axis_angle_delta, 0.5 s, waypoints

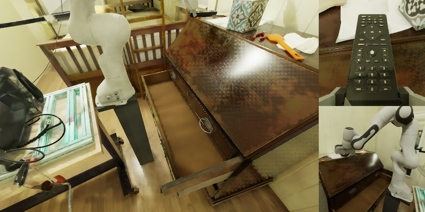R 529 215 588, 42 -10 -90, -18 -98 2, 55. Camera 64 -644 772, 15 70 -70, 95 -30 -9

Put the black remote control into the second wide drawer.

position: -19.8 4.1 -11.3; rotation: 0.27 0.90 -0.35 10.7; gripper: 1.4
